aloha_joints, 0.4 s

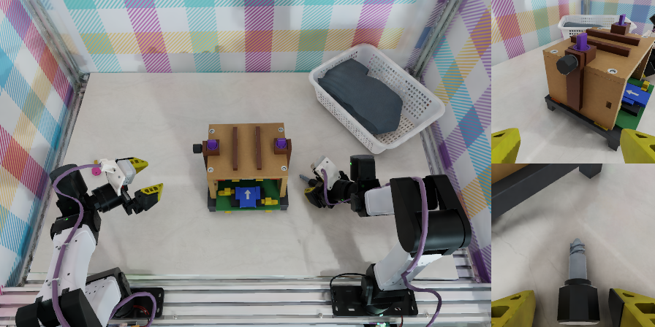R joints 4 95 25 20 -33 -32, 316 -194 16, 50 57 -65, 75 -66 1, 50. L joints 18 54 22 0 68 31, 259 225 190, 59 -79 -20, -80 -60 -1, 69. Camera -159 -6 967, 50 1 -87, -1 -100 -1
[0.310, 0.946, 0.393, -0.004, 1.190, 0.542, 0.74, 0.071, 1.657, 0.440, 0.355, -0.571, -0.561, 0.53]

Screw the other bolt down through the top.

[0.310, 0.946, 0.393, -0.004, 1.190, 0.542, 0.74, 0.070, 1.658, 0.439, 0.365, -0.559, -0.539, 0.54]
